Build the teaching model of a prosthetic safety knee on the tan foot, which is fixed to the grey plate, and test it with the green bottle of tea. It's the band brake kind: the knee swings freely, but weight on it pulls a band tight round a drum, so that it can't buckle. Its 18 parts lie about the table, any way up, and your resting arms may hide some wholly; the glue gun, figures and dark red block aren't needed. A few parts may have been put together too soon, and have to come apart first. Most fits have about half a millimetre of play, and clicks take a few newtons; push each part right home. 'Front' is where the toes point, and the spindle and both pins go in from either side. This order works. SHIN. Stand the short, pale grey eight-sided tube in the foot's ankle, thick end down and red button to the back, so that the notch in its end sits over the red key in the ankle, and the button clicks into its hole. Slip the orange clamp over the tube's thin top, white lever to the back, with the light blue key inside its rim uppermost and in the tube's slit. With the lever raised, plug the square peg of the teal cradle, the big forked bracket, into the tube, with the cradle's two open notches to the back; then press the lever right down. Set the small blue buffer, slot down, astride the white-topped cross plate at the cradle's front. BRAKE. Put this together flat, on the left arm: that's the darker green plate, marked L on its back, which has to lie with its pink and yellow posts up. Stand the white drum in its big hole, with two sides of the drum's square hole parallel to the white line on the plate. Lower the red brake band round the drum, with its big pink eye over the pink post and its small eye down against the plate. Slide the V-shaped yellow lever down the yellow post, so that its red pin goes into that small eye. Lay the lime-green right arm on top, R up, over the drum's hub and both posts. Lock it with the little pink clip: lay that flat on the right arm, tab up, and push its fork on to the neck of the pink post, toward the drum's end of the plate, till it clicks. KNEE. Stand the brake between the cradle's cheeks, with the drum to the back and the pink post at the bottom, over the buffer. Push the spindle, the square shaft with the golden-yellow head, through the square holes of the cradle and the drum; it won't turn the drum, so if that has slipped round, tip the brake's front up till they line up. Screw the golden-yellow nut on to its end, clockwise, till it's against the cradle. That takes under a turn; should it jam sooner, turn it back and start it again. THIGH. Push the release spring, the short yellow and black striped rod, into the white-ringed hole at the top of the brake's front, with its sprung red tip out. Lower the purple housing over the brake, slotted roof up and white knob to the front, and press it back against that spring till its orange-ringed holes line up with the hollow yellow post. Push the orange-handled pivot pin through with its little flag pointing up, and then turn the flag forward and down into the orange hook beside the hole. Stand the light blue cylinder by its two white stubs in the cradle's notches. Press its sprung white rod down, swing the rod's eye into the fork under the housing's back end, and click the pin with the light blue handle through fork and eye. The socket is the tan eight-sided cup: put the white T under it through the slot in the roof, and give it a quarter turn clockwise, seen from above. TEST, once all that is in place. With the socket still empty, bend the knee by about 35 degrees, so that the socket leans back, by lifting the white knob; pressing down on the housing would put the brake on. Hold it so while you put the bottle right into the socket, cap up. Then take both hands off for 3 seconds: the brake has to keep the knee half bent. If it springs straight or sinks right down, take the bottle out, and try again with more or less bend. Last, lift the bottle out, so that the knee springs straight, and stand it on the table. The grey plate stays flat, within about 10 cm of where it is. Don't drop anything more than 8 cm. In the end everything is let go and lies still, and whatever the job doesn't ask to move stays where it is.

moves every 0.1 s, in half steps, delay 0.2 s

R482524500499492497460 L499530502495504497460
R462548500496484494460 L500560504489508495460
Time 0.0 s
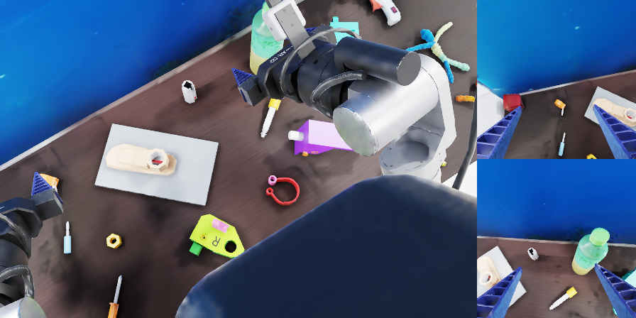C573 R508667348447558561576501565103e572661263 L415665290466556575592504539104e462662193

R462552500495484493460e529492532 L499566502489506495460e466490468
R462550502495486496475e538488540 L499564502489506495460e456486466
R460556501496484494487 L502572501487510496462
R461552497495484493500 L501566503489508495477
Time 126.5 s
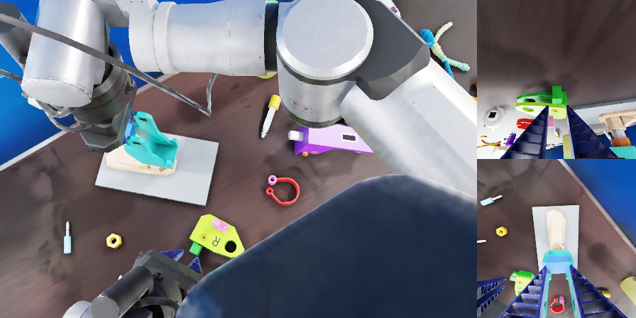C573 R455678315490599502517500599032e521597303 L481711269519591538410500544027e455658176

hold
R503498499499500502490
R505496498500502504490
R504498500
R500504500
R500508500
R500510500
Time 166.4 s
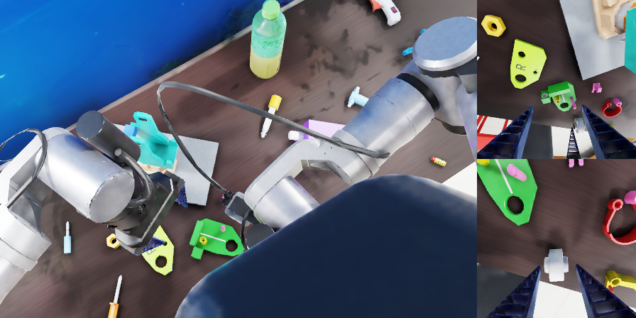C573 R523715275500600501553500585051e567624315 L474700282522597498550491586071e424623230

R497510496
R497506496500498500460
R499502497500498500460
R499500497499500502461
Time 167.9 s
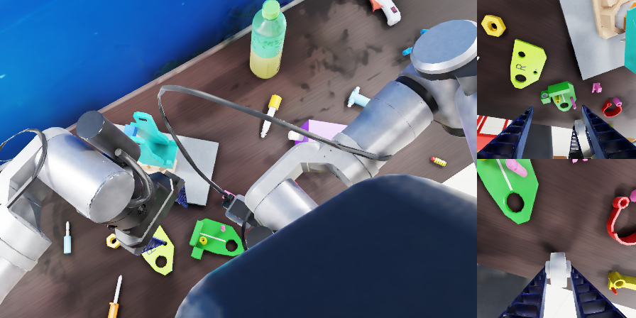C573 R523714274499600500553500585032e569624315 L474700282522597498550491586071e424623230

R482472514486512524490 L516478508500486496492
R481478513484514530490 L532456517497474492492
R481482517484518530490 L540446523498470490495
R479480516484516530490 L541446526500470491500
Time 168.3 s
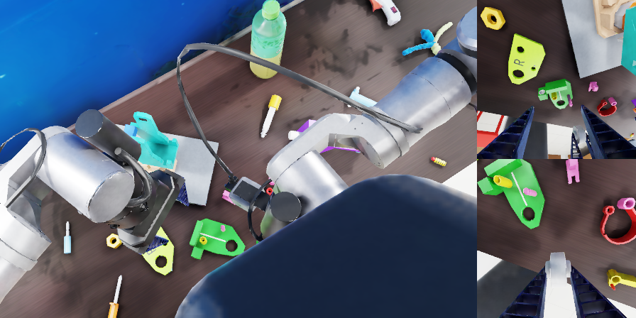C573 R520707277485599493558515580032e579617317 L476697283525597498543491590066e424622230

R481480517484516530490 L541446522500470491500
R481480517484518530490e571480476 L541446522498470490500
R482482518484518528490e563484475 L541446522498470490500
R482484520484518528490 L540446523498470490500
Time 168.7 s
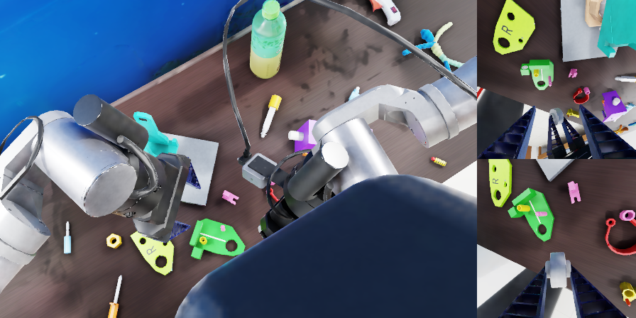C573 R515703280462591484561538570032e595611314 L484686288531595503520490598064e424621232

R482484520484518530490 L540452523500474491500e513506511
R483484521484518530490 L540460523500476491500e515510511
R485484522483516527490 L537492515499482493500
R487486518483516525490 L532518513500488496500
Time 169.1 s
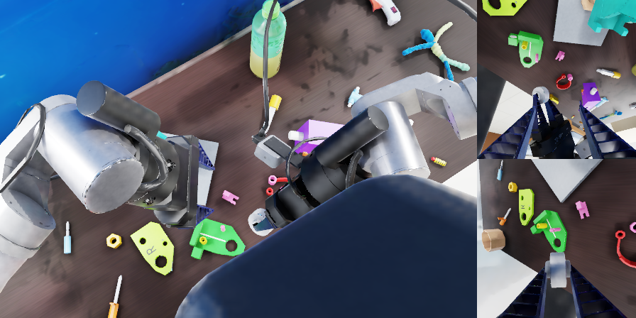C573 R511699283441578479557559557032e605607310 L492676292536593509498492600064e426620234

R493494519493512514490 L520518505
R497498512492510512490 L504508500
R491492509492508512490
R485488517488514521490e539554450
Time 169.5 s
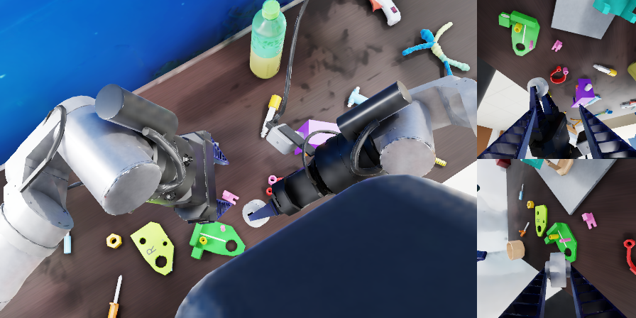C573 R508696286429567479553571547032e608605308 L498677294538592511490492599064e429623236

R481482517484516528490e545576429
R483484521482520529490
R482482523482518529490
R482482523482518529490
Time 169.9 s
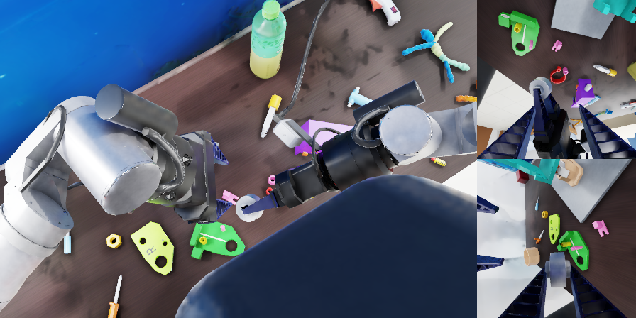C573 R505693288417551479543583535032e615616298 L498677294538592511490492599064e429623236

R490490517490512517490
R493492514490510515490
R488486512490510520490
R489490513490512517490
